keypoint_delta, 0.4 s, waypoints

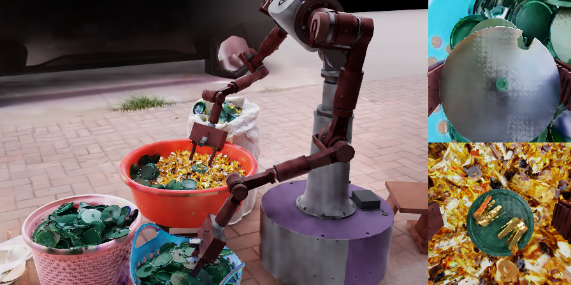R -61 839 2060, -30 89 -34, -85 -8 53, 92. L -67 927 1369, -49 87 -5, -10 0 100, 76. Camera 1284, 0 34 94, 100 0 0

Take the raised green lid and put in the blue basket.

R496505498505500497498501503 L500500500501500487499500513
